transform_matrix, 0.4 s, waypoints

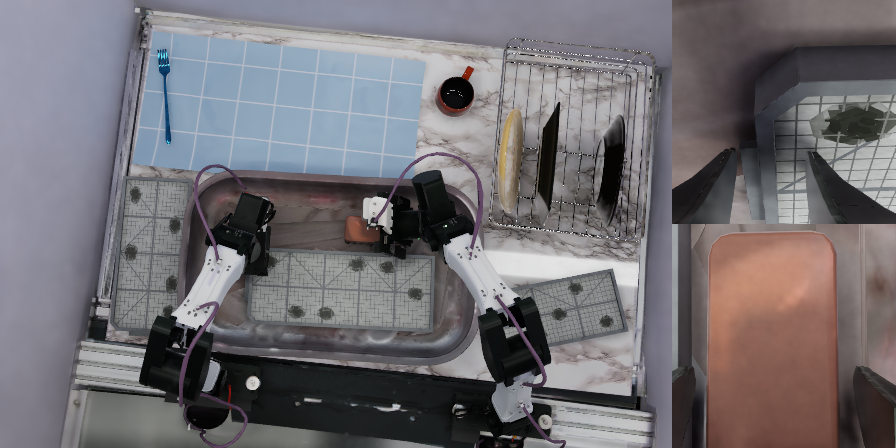R 347 3 43, -7 81 -58, 100 6 -4, 71. L 239 248 27, 6 -1 -100, 7 -100 2, 33. Camera 148 55 1505, 14 2 -99, 13 -99 0
right matrix: -0.003 0.998 -0.067 0.347 0.581 0.057 0.812 0.003 0.814 -0.036 -0.580 0.043; gripper: 0.071
left matrix: 0.996 0.071 0.059 0.239 0.072 -0.997 -0.011 0.248 0.058 0.015 -0.998 0.027; gripper: 0.033

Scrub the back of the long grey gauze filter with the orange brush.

right matrix: -0.004 0.998 -0.063 0.348 0.585 0.053 0.809 0.002 0.811 -0.034 -0.584 0.042; gripper: 0.032
left matrix: 0.995 0.076 0.065 0.237 0.076 -0.997 -0.005 0.250 0.065 0.010 -0.998 0.017; gripper: 0.034
